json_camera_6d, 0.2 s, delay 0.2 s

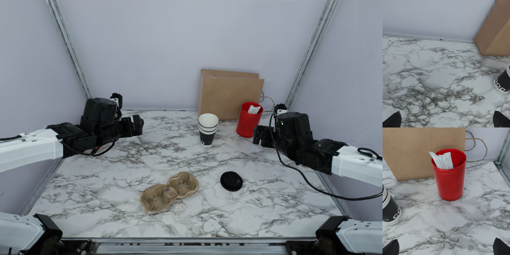R 284 17 678, 0 -25 97, 99 11 3, 94. L -225 -14 673, 18 -20 96, 97 -9 -21, 94. Camera 647, 2 -77 -64
{"right": {"position": [0.284, 0.017, 0.678], "rotation": [0.109, -0.963, -0.245, 0.994, 0.105, 0.029], "gripper": 0.094}, "left": {"position": [-0.225, -0.014, 0.673], "rotation": [-0.128, -0.975, -0.182, 0.974, -0.090, -0.206], "gripper": 0.094}}

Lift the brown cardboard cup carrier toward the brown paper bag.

{"right": {"position": [0.298, 0.003, 0.696], "rotation": [0.224, -0.942, -0.250, 0.971, 0.195, 0.135], "gripper": 0.087}, "left": {"position": [-0.214, 0.001, 0.668], "rotation": [-0.027, -0.994, -0.102, 0.976, -0.004, -0.219], "gripper": 0.089}}
